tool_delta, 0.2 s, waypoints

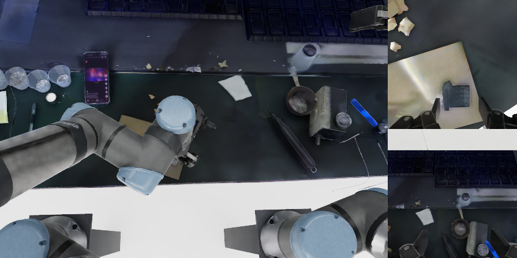R 371 436 368, -1 87 49, 100 -1 3, 88. L 7 837 217, 0 100 -1, 84 0 -54, 59. Camera 872, 7 94 33, 100 -8 0

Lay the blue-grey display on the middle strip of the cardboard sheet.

L501500503500500500499
